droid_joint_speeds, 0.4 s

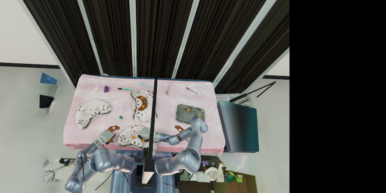R joints 62 -90 2 -108 -48 37 -50, 228 15 54, -47 24 -85, 44 90 0, 16, tips -18 97 114, -36 116 137, -40 79 98, -50 82 79, -68 78 74. L joints 30 -101 -64 -87 47 -35 115, 224 290 16, -9 -15 -99, 83 -56 1, 32, tips -10 91 117, 6 122 141, 15 78 86, 28 81 72, 46 79 68. Camera -146 24 1382, 51 0 -86, 4 -100 3

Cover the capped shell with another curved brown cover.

[-0.02, -0.02, 0.00, 0.03, -0.03, -0.01, 0.01, 0.90, 0.000, 0.000, 0.000, 0.000, 0.000, 0.000, 0.000, 0.000, 0.000, 0.000, 0.000, 0.000, 0.000, 0.000, 0.000, 0.00, 0.00, 0.00, 0.00, 0.00, -0.01, 0.00, 0.85, 0.000, 0.000, 0.000, 0.000, 0.000, 0.000, 0.000, 0.000, 0.000, 0.000, 0.000, 0.000, 0.000, 0.000, 0.000]
